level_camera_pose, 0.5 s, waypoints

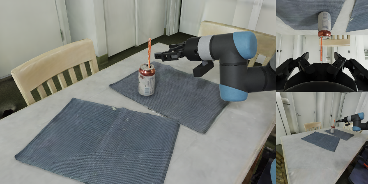R 93 354 792, -72 34 61, -65 0 -76, 85. Camera 556, 0 55 83, 100 0 0
R523589448428534561435500424085

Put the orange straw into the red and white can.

R524588448428534561435500424085
